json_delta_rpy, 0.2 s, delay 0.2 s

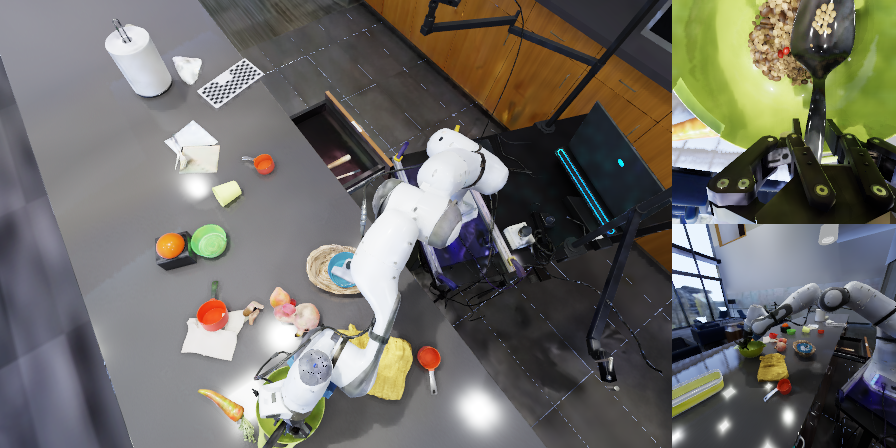R 697 545 79, 38 28 -88, -61 79 0, 27. Camera 537 491 1119, -11 -42 -90, -97 26 0

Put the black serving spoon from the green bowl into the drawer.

{"arm": {"position": {"x": 0.0, "y": 0.3, "z": 21.8}, "grip": 0.00}}
